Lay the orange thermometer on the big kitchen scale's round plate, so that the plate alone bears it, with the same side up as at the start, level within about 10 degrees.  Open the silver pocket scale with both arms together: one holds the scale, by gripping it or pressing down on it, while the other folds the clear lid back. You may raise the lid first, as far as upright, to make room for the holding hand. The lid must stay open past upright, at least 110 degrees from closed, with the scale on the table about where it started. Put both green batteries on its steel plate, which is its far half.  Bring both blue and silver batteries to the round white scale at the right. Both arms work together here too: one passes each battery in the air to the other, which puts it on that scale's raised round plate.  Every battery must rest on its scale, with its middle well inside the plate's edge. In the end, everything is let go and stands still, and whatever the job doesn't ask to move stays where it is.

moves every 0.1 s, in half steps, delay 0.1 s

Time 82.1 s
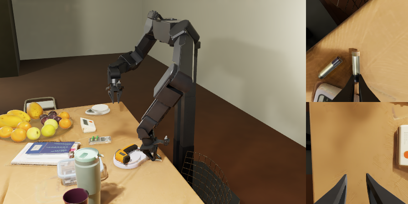C521 R446677720507591458407491465029e462624812 L504707599525597504475510404006e524591580

R502500494 L503492503500500500506
R503500491 L503482503
R509500476 L503462503
R516498463 L500444496
R524498445 L488432504504486501500
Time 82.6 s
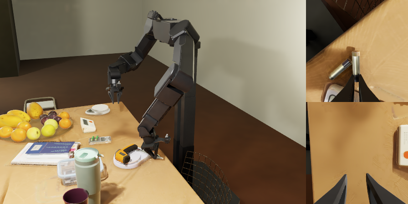C521 R446678717506591459406491466029e462626809 L506703601527596505474512404006e526590579

R525496437 L472430524509474503500
R526492429 L455450558519460505500e525488494
R523490432 L445464574524450505500e517506500
R520492441 L446476576524448505500
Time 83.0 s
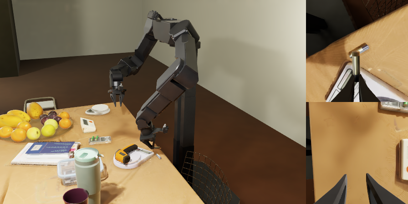C521 R451678706507591459406492466029e462632801 L499693610523595523503523403006e530586577

R514492450 L457482582526448505500
R508494467 L447478585526450512500
R502496477497500501500 L447476585525450513500
R498498489 L452476585525450513500
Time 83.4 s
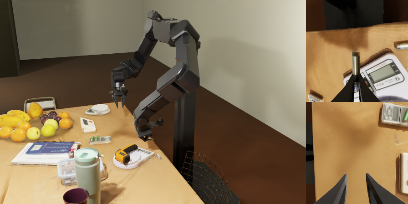C521 R454677699508590458406492466029e462635796 L491691626505589546539540417006e532590578

R498500495 L452476585524450515500
R497500497 L452474585521450518500
R497500497 L454474585520450520500
R497500497 L455472588520452520500
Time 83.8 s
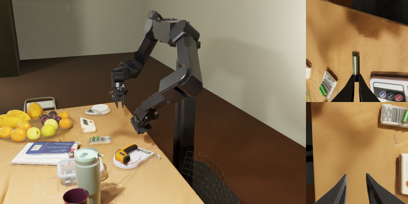C521 R454677699508590457406492466029e462635796 L482688642475580554561557444006e536597580

R497500497 L455472588520450522500
R497500497 L452470589516450525500
L459472589514452526500
L456470590514452526500
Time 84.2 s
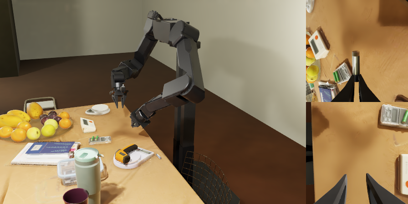C521 R454677698508590457407491465029e462635795 L472685657442568544565572475006e539610586

L456472590514450526500e516600566
L455472588511450528500e515610582
L457474589507448528500
L456476580503450527500
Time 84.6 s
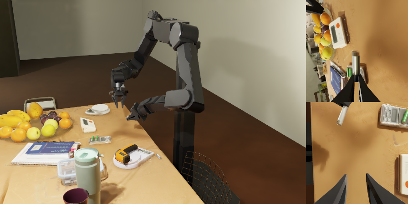C521 R454677699507590457407491465029e461635795 L464681674417553519554584502006e540630601

L455482575502452524500
L466498545499462515500
L476504530497476508500
L484504496493486506500
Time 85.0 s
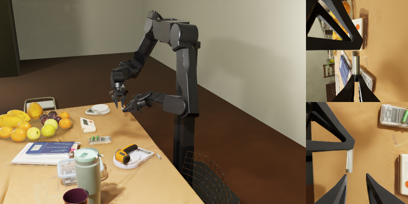C521 R454677699507590457407491466029e461635795 L458677688409541497540590515006e539645619

L490506488497494501500
L495506485
L495504485
L495504485
L495504485
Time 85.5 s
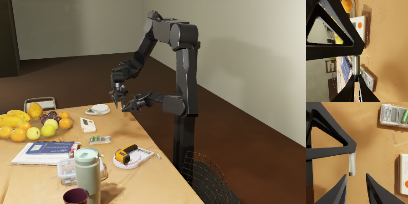C521 R454677699507590457407491466029e461635795 L457677688409540495539591516006e538646622

L496504488
L499502491
L498500495
L500500496
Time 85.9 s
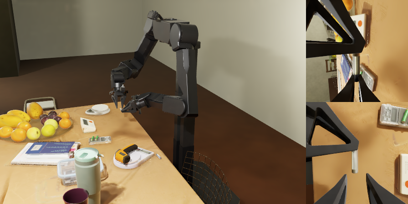C521 R454677699507590457407491466029e461635795 L457678687409540494539591516006e539646622

L500500496
hold
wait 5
R505500491
R509500482
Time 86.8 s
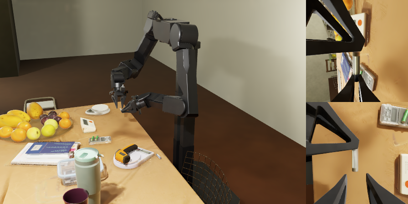C521 R454677698507590457406491466029e462636794 L457678686409540494539591516006e539646622

R513502471
R511506470
R506510479
R500512489
